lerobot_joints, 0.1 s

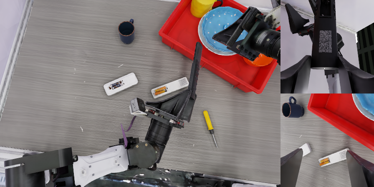R joints 0 100 92 -37 -25 24, 450 -213 238, 63 44 -64, 0 -82 -57, 66. L joints -71 112 51 77 -56 -107, 268 -109 257, 96 -25 15, 0 52 85, 40. Camera 145 1 756, 22 2 -98, 13 -99 0
{"right_j1.pos": 0.3, "right_j2.pos": 99.9, "right_j3.pos": 92.2, "right_j4.pos": -37.2, "right_j5.pos": -25.4, "right_j6.pos": 24.2, "right_grip.pos": 75, "left_j1.pos": -71.4, "left_j2.pos": 112.0, "left_j3.pos": 51.3, "left_j4.pos": 76.5, "left_j5.pos": -55.6, "left_j6.pos": -106.8, "left_grip.pos": 45}

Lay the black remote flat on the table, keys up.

{"right_j1.pos": -1.3, "right_j2.pos": 92.2, "right_j3.pos": 85.8, "right_j4.pos": -36.8, "right_j5.pos": -32.8, "right_j6.pos": 28.5, "right_grip.pos": 76, "left_j1.pos": -71.4, "left_j2.pos": 112.0, "left_j3.pos": 51.3, "left_j4.pos": 76.5, "left_j5.pos": -55.7, "left_j6.pos": -106.8, "left_grip.pos": 29}
